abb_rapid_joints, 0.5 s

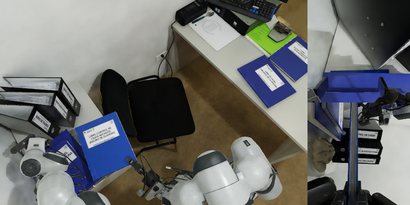R joints 78 29 -5 -147 -119 92 86, 374 80 133, 97 22 4, -5 2 100, 17. L joints 1 28 4 -119 -34 178 32, 700 417 118, 53 6 -85, 10 -100 0, 89. Camera 137 105 1358, 31 -23 -92, -60 -80 0
T_ROB_R: MoveAbsJ [77.9,29.4,-5.3,-146.6,-118.7,92.3,85.7], vmax, fine, tool0;
T_ROB_R: g_MoveTo 16.7;
T_ROB_L: MoveAbsJ [1.2,28.0,4.1,-119.4,-33.5,178.5,31.5], vmax, fine, tool0;
T_ROB_L: g_MoveTo 89.4;

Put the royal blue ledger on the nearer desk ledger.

T_ROB_R: MoveAbsJ [75.9,27.2,-5.6,-151.2,-112.6,91.3,88.2], vmax, fine, tool0;
T_ROB_R: g_MoveTo 0.1;
